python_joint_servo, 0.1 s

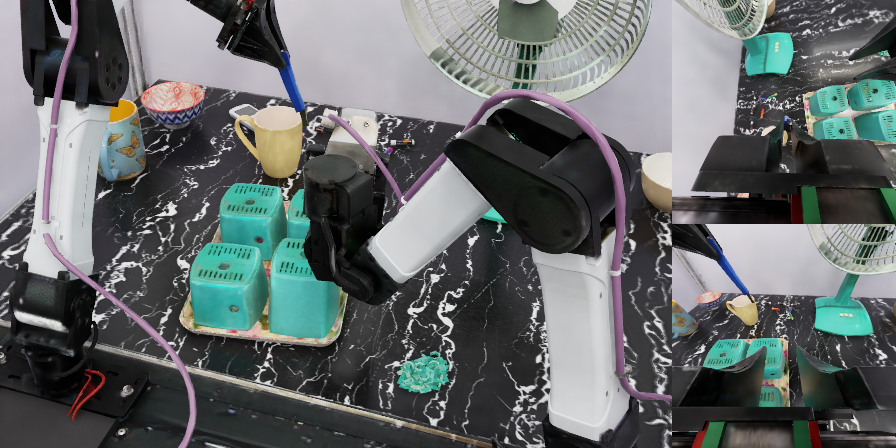R joints 66 106 47 57 57 5, 306 41 161, 99 17 -1, 17 -98 -5, 48. L joints 0 121 128 -81 58 87, 446 183 259, 16 -85 -51, -97 -3 -26, 12. Camera -475 -183 714, 76 23 -61, 30 -95 0
right.servo_j([1.159, 1.851, 0.823, 0.994, 0.986, 0.081])
right.gripper.move(0.048)
left.servo_j([-0.002, 2.107, 2.240, -1.407, 1.013, 1.520])
left.gripper.move(0.012)

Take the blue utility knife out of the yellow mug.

right.servo_j([1.159, 1.851, 0.824, 0.994, 0.986, 0.081])
left.servo_j([-0.074, 2.066, 2.225, -1.389, 0.978, 1.271])
left.gripper.move(0.000)
